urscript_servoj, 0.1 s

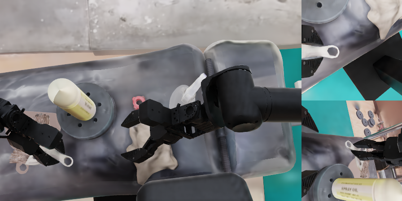R joints -53 -43 72 -133 -77 52 0, 234 102 170, -11 73 -67, 97 -8 -24, 78. L joints -29 86 -52 -120 4 -1 -78, 223 305 104, -31 -22 -93, -82 55 15, 24. Camera 147 43 1085, 20 -2 -98, -12 -99 0
servoj([-0.9194, -0.7573, 1.2591, -2.3171, -1.3361, 0.9001, -0.0073]) # right
rq_move(70) # right
servoj([-0.5033, 1.5063, -0.9121, -2.0968, 0.0666, -0.0232, -1.3653]) # left
rq_move(197) # left

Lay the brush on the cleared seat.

servoj([-0.8645, -0.8352, 1.2229, -2.3760, -1.2972, 0.9122, 0.0821]) # right
rq_move(122) # right
servoj([-0.5214, 1.5123, -0.8860, -2.2438, 0.1816, 0.2814, -1.3500]) # left
rq_move(255) # left
